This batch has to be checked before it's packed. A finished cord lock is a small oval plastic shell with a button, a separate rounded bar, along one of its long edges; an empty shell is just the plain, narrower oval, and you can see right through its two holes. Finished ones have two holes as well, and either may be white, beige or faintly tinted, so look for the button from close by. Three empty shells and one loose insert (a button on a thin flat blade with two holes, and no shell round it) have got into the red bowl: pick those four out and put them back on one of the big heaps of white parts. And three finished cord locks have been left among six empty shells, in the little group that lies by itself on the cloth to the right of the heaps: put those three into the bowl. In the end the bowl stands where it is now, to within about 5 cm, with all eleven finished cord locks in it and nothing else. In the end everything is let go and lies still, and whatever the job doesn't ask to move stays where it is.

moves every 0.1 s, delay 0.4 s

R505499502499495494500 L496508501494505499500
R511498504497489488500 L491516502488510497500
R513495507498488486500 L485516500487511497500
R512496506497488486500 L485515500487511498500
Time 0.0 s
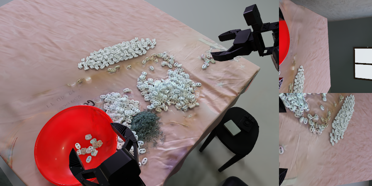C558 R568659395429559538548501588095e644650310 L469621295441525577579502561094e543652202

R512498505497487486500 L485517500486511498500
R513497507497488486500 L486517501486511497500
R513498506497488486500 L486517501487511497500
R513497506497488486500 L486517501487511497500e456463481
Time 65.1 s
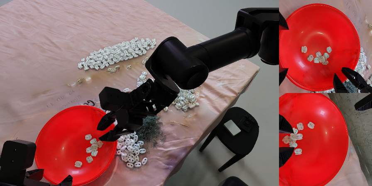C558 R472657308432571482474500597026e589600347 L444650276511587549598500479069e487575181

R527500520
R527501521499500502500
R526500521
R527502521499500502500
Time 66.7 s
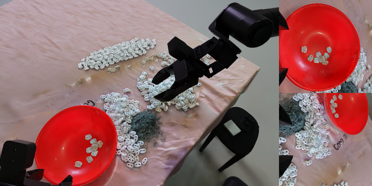C558 R514655345431573496498503600057e634601364 L444650276511587549598500479069e487575181

R527504522499508497500
R526504523499508497500
R526504522498508497500
R526503523499508498500
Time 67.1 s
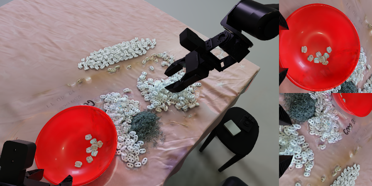C558 R523656354434575502508504600057e642599365 L444650276511587549598500479069e487575181

R526503523499508498500
R526503522499508497500
R526503523499509497500
R526504524499509497500
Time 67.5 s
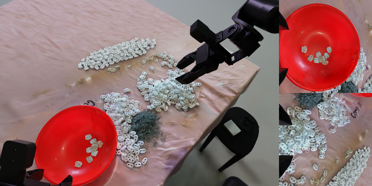C558 R535658365438578509521505598057e652597364 L444650276511587549598500479069e487575181

R526506524499508497500
R525507524499509497500
R526509523498511495500
R526511523498511494500
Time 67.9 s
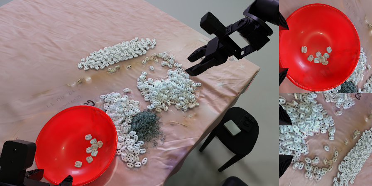C558 R545659373442580515532505595057e659594363 L444650276511587549598500479069e487575181

R525513523498512494500
R525515523497514493500
R522516520497513493500
R517515516497510494500
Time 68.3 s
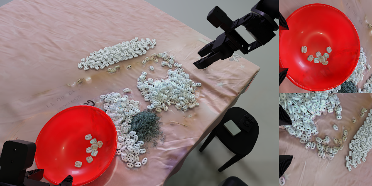C558 R556662384451584521547505588057e663592361 L444650276511587549598500479069e487575181

R514513511497508495500
R509508506499505497500
R508507504499504498500
R508507505498504497500
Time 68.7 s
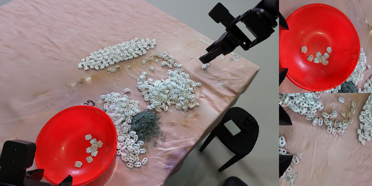C558 R565668392463589526562503578057e664593361 L444650276511587549598500479069e487575181

R508507506499504497500
R505505504499503498500
R505505503499503499500
R505505503499502498500
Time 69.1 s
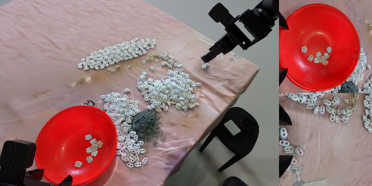C558 R569671395469591527568501573057e663593361 L444650276511587549598500479069e487575181

R506505503499502498500
R504504503499503499500
R504503503
R503503500
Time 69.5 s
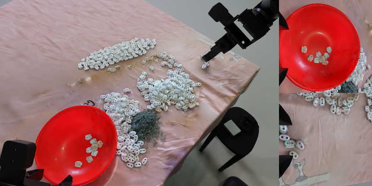C558 R571672397472592528571500571057e662594361 L444650276511587549598500479069e487575181

R502503499
R501502499
hold
hold
